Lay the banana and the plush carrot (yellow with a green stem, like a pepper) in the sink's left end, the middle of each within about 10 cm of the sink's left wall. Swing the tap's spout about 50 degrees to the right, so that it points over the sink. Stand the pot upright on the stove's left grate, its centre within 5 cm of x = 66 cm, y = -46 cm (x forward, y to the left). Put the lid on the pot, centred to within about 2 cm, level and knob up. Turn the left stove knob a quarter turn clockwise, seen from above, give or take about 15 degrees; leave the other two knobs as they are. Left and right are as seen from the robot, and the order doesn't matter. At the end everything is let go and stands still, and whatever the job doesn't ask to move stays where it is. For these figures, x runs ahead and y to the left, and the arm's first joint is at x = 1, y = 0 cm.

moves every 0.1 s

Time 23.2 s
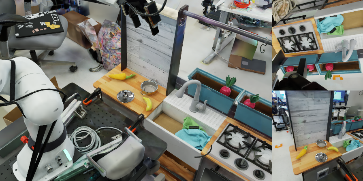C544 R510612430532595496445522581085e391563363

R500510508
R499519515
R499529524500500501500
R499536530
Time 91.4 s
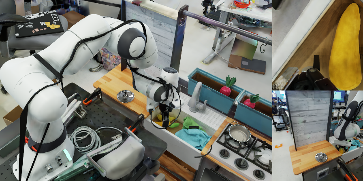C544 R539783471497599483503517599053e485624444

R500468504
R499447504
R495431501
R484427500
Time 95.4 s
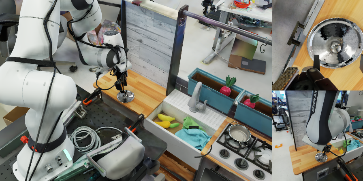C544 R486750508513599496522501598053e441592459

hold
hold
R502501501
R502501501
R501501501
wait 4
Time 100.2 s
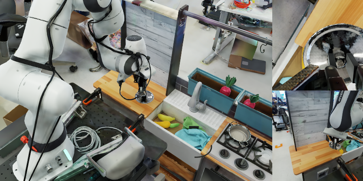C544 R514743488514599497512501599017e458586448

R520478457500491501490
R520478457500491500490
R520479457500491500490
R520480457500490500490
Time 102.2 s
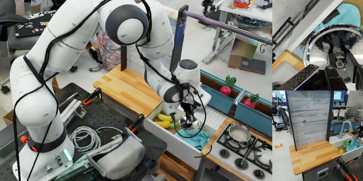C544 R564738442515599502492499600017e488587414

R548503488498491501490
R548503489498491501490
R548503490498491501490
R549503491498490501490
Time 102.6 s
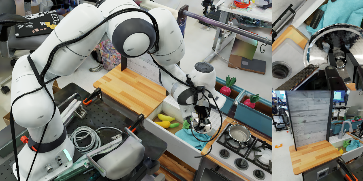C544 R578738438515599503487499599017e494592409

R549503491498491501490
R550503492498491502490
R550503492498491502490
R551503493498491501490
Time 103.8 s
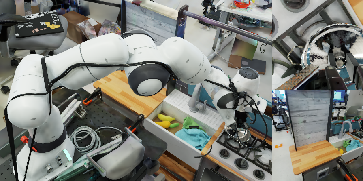C544 R615740433514599504475499597017e505620403

R525505498498494501490
R518504499498495500490
R513506499498496500490
R507507500498496501490
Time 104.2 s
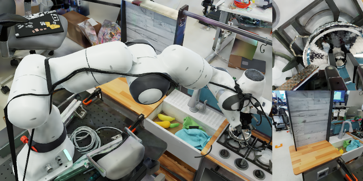C544 R620742433514599504474500596017e506628403

R504508500498496501490
R503508500498496501490
R503508500498496501490
R502508500498496501490
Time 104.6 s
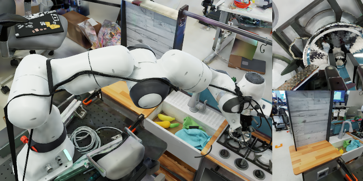C544 R621745433514599505474499596017e506632403

R502504500498496501490
R501501501498496501490
R500499501498496501490
R499499501498496501490
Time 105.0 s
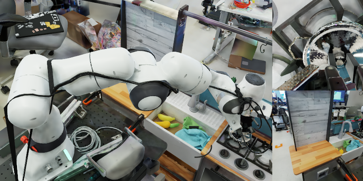C544 R621746433514599505473499596017e506634403

R499499501497496501490
R499499500498497501490
R499499500498498500490
hold
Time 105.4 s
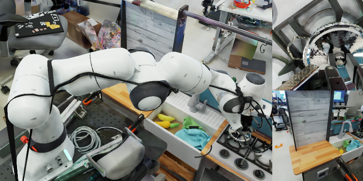C544 R621746433513599505471499596017e506635404

hold
R501499498
R501499497
R501499498
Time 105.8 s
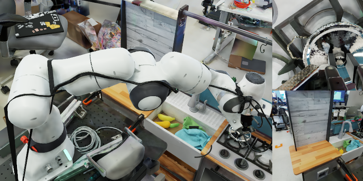C544 R621746433513599504470500595017e505635404

R500499498
hold
hold
hold
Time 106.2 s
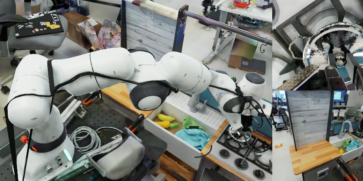C544 R621746433513599503470501595017e505635404

R500499500500500500524
R500499500500500500524
R500499500500500500523
R500499500500500500515
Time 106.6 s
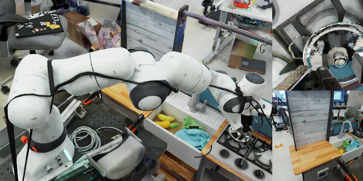C544 R621746433513599503470501595037e505634404

R499484500500500500507
R498469499
R488458496500500500513
R476452493500500501513
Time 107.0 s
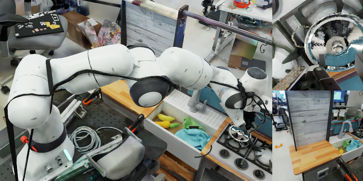C544 R622739433515599503470502595044e505629404

R466455489500501502525
R458459486500501502517
R453462485500501502521
R451464485500501502513
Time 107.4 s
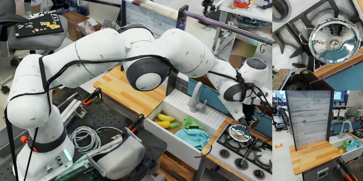C544 R616727430515599503469502595070e503611402

R453468487501501502519
R458471490501501501511
R467481494501502501507
R476489498
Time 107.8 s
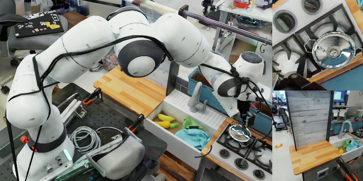C544 R608719427513599502469502595085e499598400

R483496501
R489499502
R492501502
R494500502
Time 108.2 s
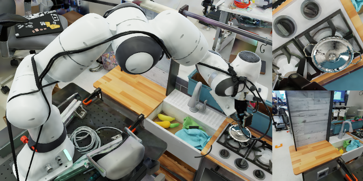C544 R605719427513599502470502595085e497595400

R495499502
R497498502
R498497502
R499498502
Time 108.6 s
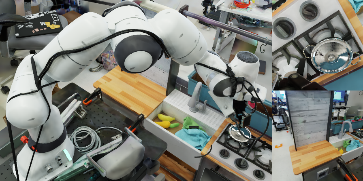C544 R604718427513599502471502596085e497594399

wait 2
R501501501
R501501501
R501501501
R502501501
R502501500
R502501500
R502501500
R502501500
R502501500
R502501500
R502501501
R501501501
R501501501
R502501501
R502501501
R502501501
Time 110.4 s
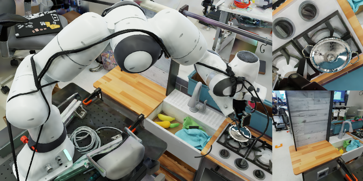C544 R604718427513599503471501596085e497594399

R501502500
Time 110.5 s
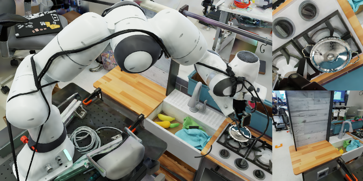C544 R604718427513599503471501596085e497594399

done
